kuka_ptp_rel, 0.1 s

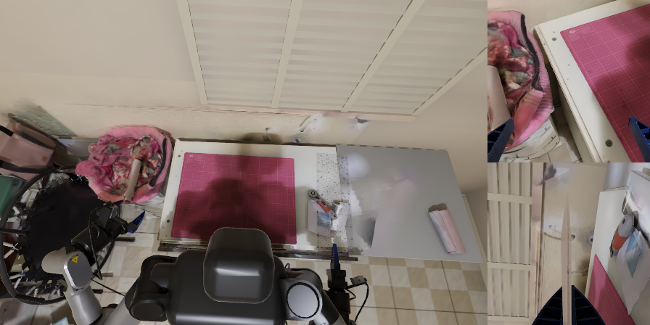R joints 69 -49 7 -110 -40 -64 -7, 145 -418 135, 100 -7 -2, -2 -10 -99, 4. L joints 34 38 71 -130 -75 -82 -55, 244 416 229, 75 -31 -59, -38 -93 1, 102. Camera 54 -29 1178, 40 1 -92, 5 -100 1

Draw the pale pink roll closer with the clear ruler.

R: PTP_REL {A1 -3.33, A2 -0.26, A3 -0.59, A4 3.18, A5 -4.33, A6 1.22, A7 -2.27}
R: GRIP(0.0)
